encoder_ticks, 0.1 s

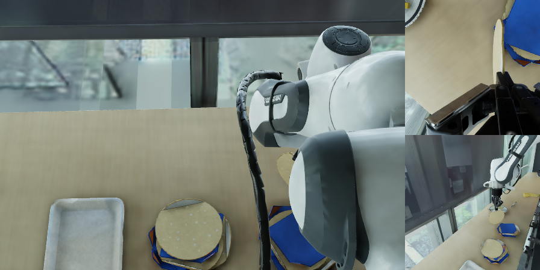R joints 1 35 -3 -114 5 150 -59, 606 -18 149, 0 0 -100, -81 59 1, 3. Camera -10 190 1211, 53 0 -85, -1 -100 0
2062,2442,2016,753,2100,3751,1377,3

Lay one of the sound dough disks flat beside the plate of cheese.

2058,2453,2017,766,2101,3751,1373,3
